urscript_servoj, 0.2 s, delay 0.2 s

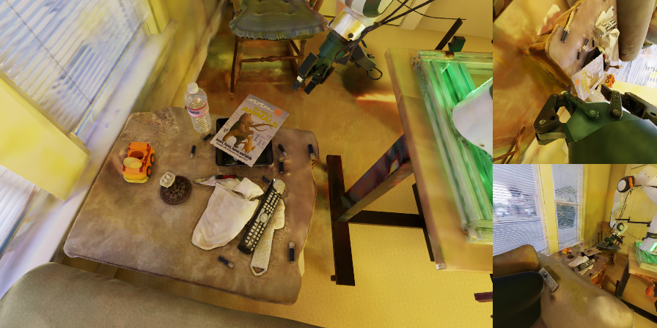R joints -14 45 -24 -135 102 124 -81, 382 -176 139, 50 43 -75, 56 50 66, 74. Camera 496 383 721, 4 -45 -89, -100 -9 0
servoj([-0.2377, 0.7777, -0.4181, -2.3649, 1.7886, 2.1601, -1.4054])
rq_move(40)

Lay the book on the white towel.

servoj([-0.3655, 1.0837, -0.3001, -2.1482, 1.9252, 2.0221, -1.5142])
rq_move(119)
